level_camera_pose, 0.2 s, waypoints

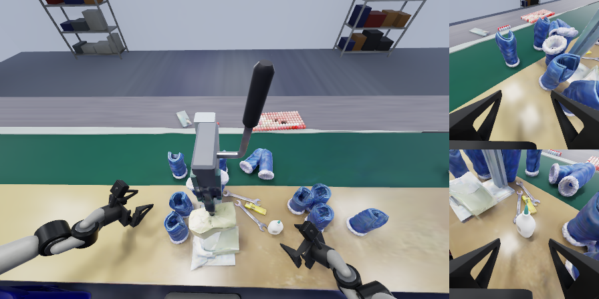R 222 667 168, -56 58 59, 72 0 69, 88. L -310 594 276, 51 55 67, 80 0 -60, 89. Camera 739, -1 76 65, 100 2 0
R556667292444558559572500569088 L423648319551555567580500440089

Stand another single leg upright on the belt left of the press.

R556667292444558559572500569090 L424648305554556563576500435090
